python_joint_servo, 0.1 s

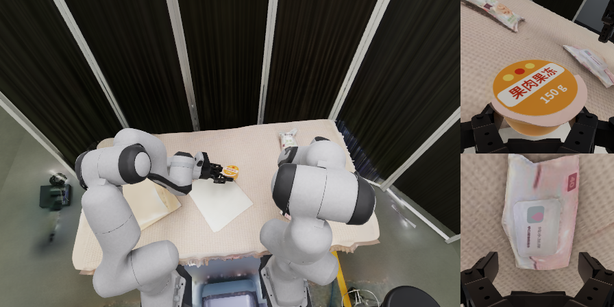R joints -42 -8 18 -159 10 137 -37, 292 -371 94, -20 16 -97, -64 -77 0, 79. L joints 16 31 -33 -133 -86 133 87, 442 -68 75, -1 -91 -42, -91 -17 39, 62. Camera -193 -41 1203, 56 -3 -83, -10 -99 -3
right.servo_j([-0.733, -0.137, 0.321, -2.783, 0.167, 2.395, -0.649])
right.gripper.move(0.079)
left.servo_j([0.279, 0.544, -0.576, -2.314, -1.509, 2.321, 1.516])
left.gripper.move(0.062)

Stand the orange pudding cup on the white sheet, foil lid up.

right.servo_j([-0.740, -0.108, 0.326, -2.767, 0.153, 2.404, -0.650])
left.servo_j([0.353, 0.473, -0.562, -2.426, -1.519, 2.251, 1.733])
left.gripper.move(0.022)
